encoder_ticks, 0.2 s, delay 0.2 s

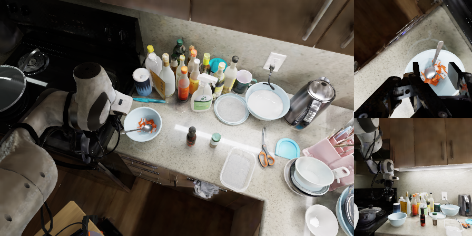R joints 8 3 21 -116 0 118 47, 489 274 196, -2 -1 -100, 28 96 -2, 45. Camera 355 -148 1011, 34 29 -89, 64 -77 0
2137,2077,2292,733,2043,3393,2583,45

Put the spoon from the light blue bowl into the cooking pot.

2164,2156,2300,777,2000,3438,2660,45
